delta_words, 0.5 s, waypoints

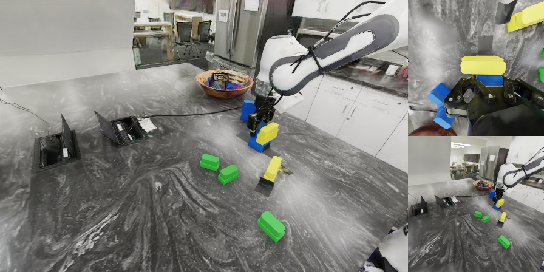R 233 427 642, 1 100 1, -76 1 -65, 63. Camera 488, 2 58 82, 100 -4 0

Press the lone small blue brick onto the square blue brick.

R left 2 down 2 tipleft 1 close 40
